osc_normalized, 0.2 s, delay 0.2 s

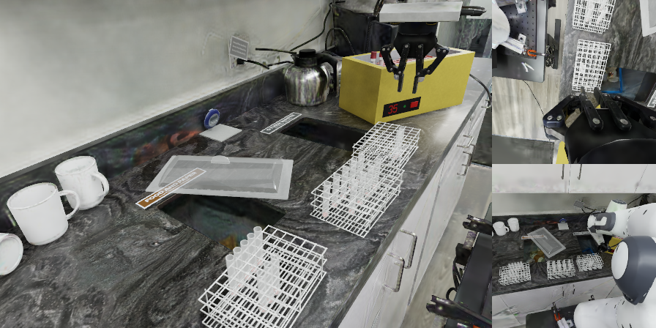R 417 -92 168, -4 3 -100, 96 27 -3, 27. Camera 105 671 414, 66 -57 -49, -68 -73 -7

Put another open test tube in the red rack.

[-0.001, 0.005, -0.093, 0.000, -0.005, 0.005, 0.40]
